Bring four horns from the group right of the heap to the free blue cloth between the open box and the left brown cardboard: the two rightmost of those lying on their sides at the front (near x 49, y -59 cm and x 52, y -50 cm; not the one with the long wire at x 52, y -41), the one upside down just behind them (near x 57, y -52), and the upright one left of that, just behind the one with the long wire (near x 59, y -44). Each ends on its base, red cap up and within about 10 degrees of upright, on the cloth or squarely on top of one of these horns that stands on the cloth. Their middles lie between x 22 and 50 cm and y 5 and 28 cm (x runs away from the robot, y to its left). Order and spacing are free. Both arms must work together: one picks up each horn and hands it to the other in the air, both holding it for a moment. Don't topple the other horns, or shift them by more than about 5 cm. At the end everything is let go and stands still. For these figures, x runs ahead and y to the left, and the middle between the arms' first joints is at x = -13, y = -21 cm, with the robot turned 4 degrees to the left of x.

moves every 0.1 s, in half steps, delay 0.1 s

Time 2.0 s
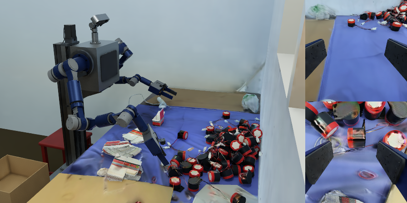C520 R515693574550586509513503401066e417653595 L540683785587536466464500407086e406668837

R527546503502496495500
R538564505502496495500
R537562508
R534554507
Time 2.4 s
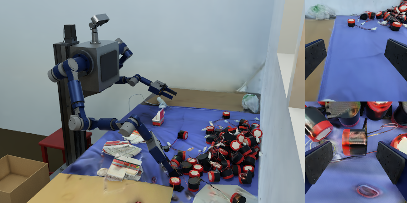C520 R521703575552585511516503401066e419654597 L540683785587536466464500407086e406668837

R524536506
R515522505
R507510502500500500495
R502502499500500500495
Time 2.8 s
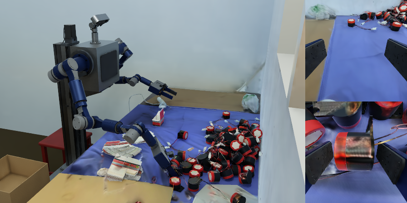C520 R526710576552584512516504401064e422654600 L540683785587536466464500407086e406668837

R499500498500500500489
R500498500500500500489
R500500500500500500489
R500500500500500500489
